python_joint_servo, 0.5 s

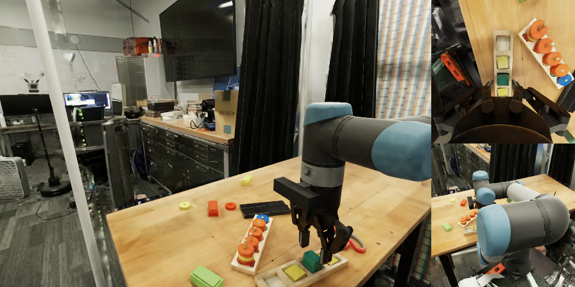R joints -198 -124 141 -107 -90 -90, 267 53 59, 0 0 -100, 95 -31 0, 45. Camera 105 467 393, 73 -64 -24, -66 -75 -3
arm.servo_j([-3.458, -2.164, 2.457, -1.862, -1.572, -1.574])
arm.gripper.move(0.045)

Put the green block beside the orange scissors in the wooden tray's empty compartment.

arm.servo_j([-3.458, -2.190, 2.379, -1.757, -1.572, -1.575])
arm.gripper.move(0.059)
